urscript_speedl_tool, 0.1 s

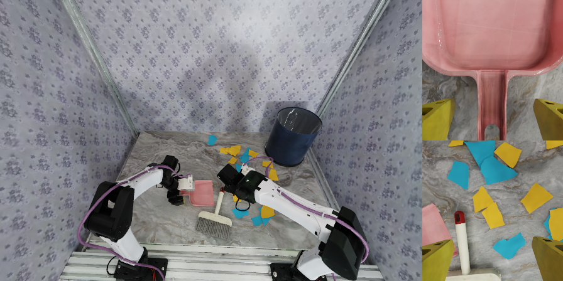R 114 686 338, 11 88 46, 92 8 -38, 78. L -162 798 375, 33 94 3, 9 0 -100, 78. Camera 831, -2 73 68, 100 2 0

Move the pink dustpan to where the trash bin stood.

speedl(in_tool([-0.063, -0.051, 0.003, 0.06, -0.10, -0.04]), a=5) # right
rq_move(39) # right
speedl(in_tool([0.002, -0.003, 0.000, 0.04, 0.00, 0.02]), a=5) # left
rq_move(39) # left
